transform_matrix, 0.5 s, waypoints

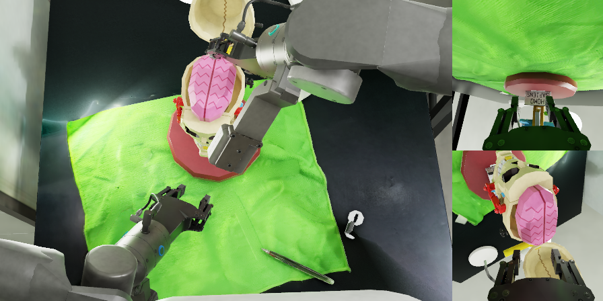R 427 1 274, 42 31 -85, 22 87 43, 44. L 291 68 68, 57 -35 -74, 43 90 -10, 37. Camera 105 19 891, 30 -1 -95, -3 -100 0
right matrix: -0.880 0.224 0.418 0.427 0.371 0.874 0.313 0.001 -0.296 0.431 -0.853 0.274; gripper: 0.044
left matrix: -0.700 0.425 0.574 0.291 0.260 0.900 -0.350 0.068 -0.665 -0.096 -0.740 0.068; gripper: 0.037

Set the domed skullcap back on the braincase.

right matrix: -0.881 0.288 0.376 0.437 0.467 0.658 0.590 -0.026 -0.078 0.696 -0.714 0.275; gripper: 0.021
left matrix: -0.700 0.424 0.574 0.291 0.259 0.900 -0.349 0.068 -0.665 -0.096 -0.740 0.068; gripper: 0.036
